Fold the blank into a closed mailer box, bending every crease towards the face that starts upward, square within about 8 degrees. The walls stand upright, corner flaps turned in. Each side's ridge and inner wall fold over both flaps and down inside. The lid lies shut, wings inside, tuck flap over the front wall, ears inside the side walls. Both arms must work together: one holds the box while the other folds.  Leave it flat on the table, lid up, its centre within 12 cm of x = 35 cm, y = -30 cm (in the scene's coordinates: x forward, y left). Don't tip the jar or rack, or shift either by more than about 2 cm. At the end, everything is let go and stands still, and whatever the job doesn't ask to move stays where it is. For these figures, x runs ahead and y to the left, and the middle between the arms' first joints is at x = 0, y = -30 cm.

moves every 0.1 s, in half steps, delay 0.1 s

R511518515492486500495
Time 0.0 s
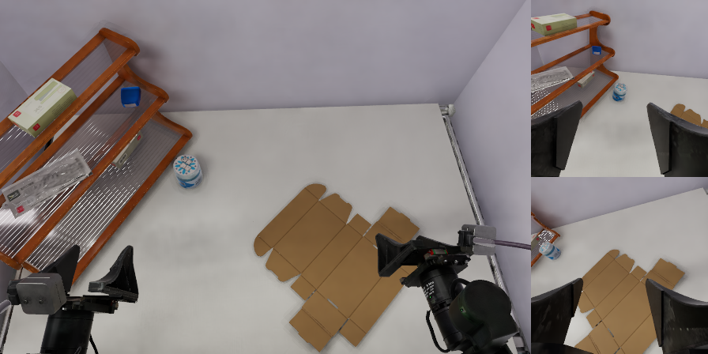C562 R563667311484522596595531509087 L437649297501491600599486498087

R523534531482472499495
R532550544474460497492
R514548545474444497495
R492524542482430499491
R490502542492428502494
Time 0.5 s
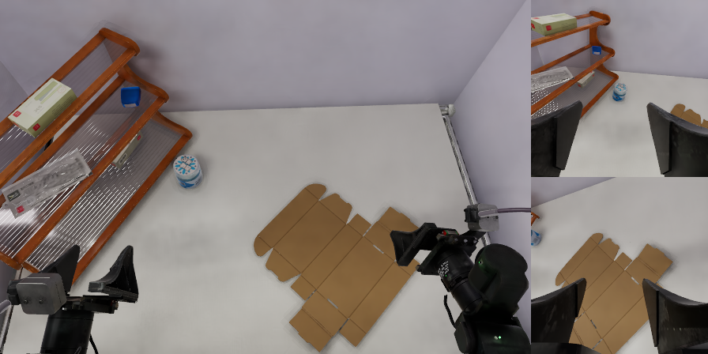C562 R573682318477543587594534508078 L437649297501491600599486498087

R496496542494430500492
R502502542494430500495
R506512540490432500492
R510518539486434499494
R511524533484436501492
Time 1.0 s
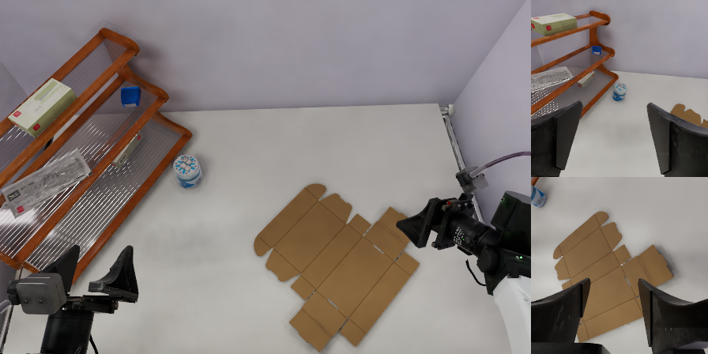C562 R578690329449554567586539533066 L437649297501491600599486498087

R513524531484438501495
R515528525480440503492
R515530521478440505494
R515530519476442507491
R514528511474444507495
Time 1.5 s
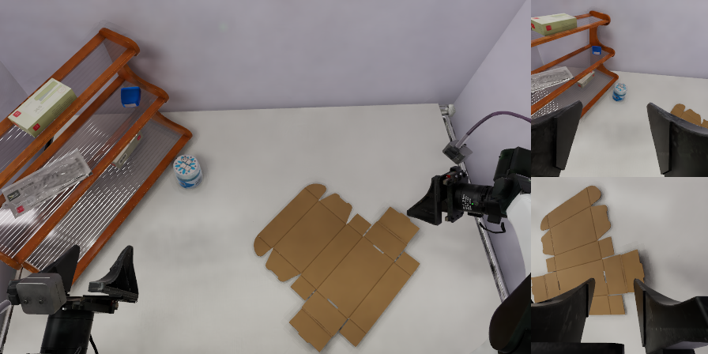C562 R586700340434564539573544553054 L437649297501491600599486498087

R502510492480458509500
R493510482479472515494
R485508473479484519494
R489510485479492521500
R488506491485496519500
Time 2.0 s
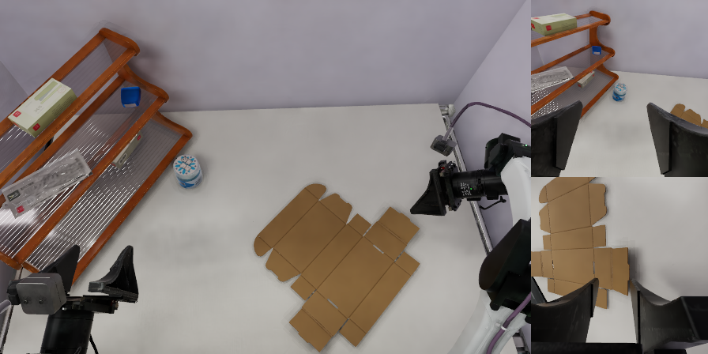C562 R588709344426565516559553561045 L437649297501491600599486498087

R486500493487498519495
R486490497491500520495
R488484505493500520500
R488488505493500520500
R486490503491500520500
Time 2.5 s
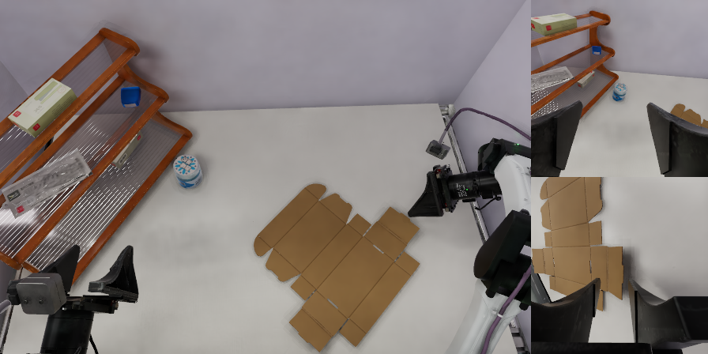C562 R588714344423563511556559558040 L437649297501491600599486498087

R486490499491500520500
R486488501491502520500
R486482499493502518500
R484476499495502516500
R486472499497502514500
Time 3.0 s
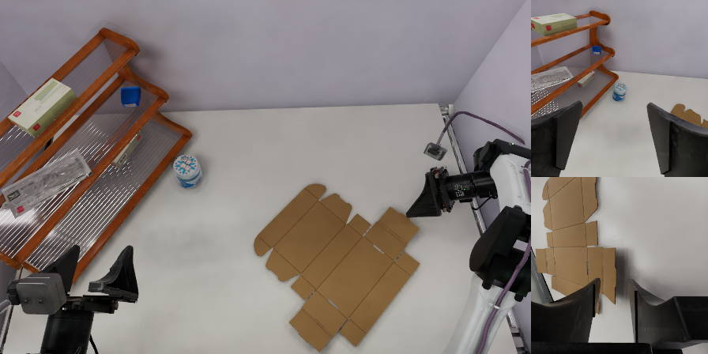C562 R589718344420559507553565555040 L437649297501491600599486498087

R486470501499502512500
R488470501499502512500
R488472499499502512500
R490476500500502510500
R490484498498502508500
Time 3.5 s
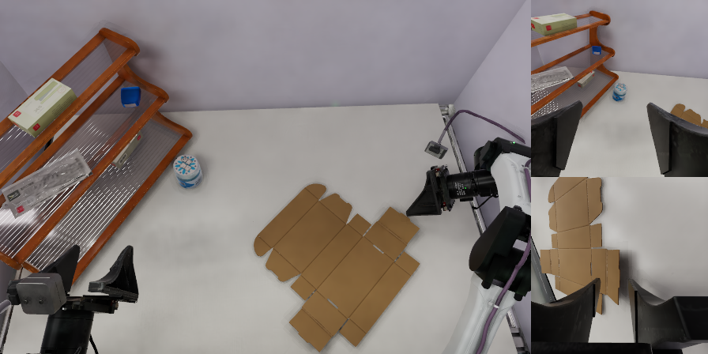C562 R588716345419558507552566555040 L437649297501491600599486498087

R494492496
R498496498
hold
hold
hold
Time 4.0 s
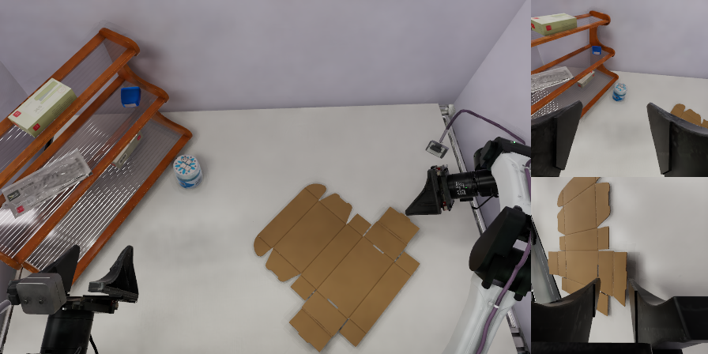C562 R587714344416554507549569553040 L437649297501491600599486498087

R498514498
R492526496500500500500
R488538491500502502500
R485546487
R481532483
R477514483
R480496489506502496500
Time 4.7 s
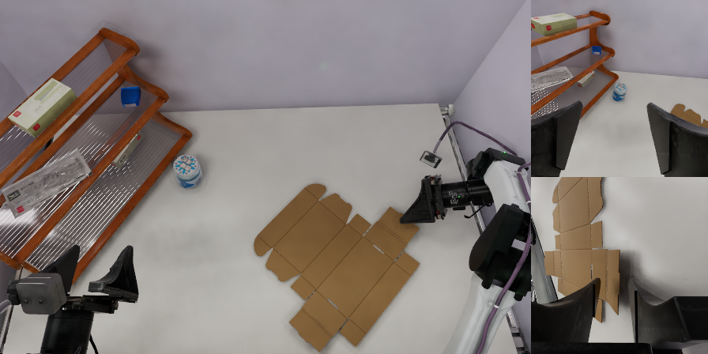C562 R585722341415552506548572550040 L437649297501491600599486498087

R480488491508500492500
R480490493506498492500
R477490487504498494500
R477490487504498494500
R482494489504498494480
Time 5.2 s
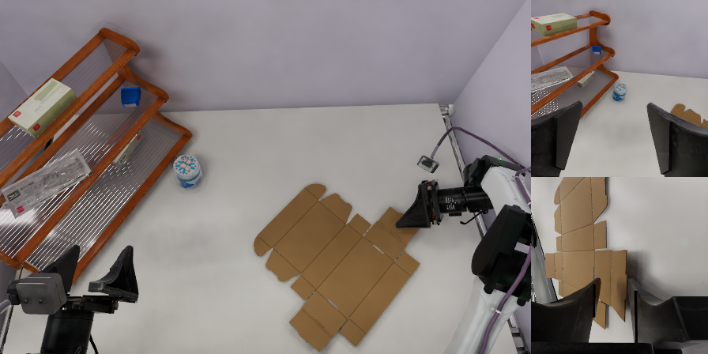C562 R582722339415551508548572551040 L437649297501491600599486498087

R486498491504498494480
R490500492504498494466
R490500490502498494479
R492496492502498494489
R492490496504498494500
